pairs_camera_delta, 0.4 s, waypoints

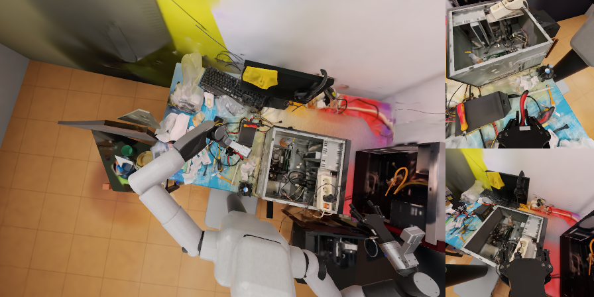R 581 239 680, -15 -74 65, 99 -17 3, 70. L 72 17 917, 43 34 84, -52 85 -8, 15. Camera 1111, 0 -10 -100

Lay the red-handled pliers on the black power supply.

L: position x=+62 y=-76 z=+4 rotation rx=-0.2 ry=-1.6 rz=-16.7 grip=-15
